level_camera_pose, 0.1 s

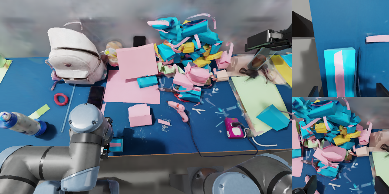R 333 317 316, -2 87 49, 100 0 4, 88. L -138 669 122, 0 100 1, 3 -1 100, 87. Camera 743, 2 90 44, 100 -3 0
R583579329498587549600500504088 L466667281500600501503499600087

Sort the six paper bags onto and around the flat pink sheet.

L468664284502600496501504600088
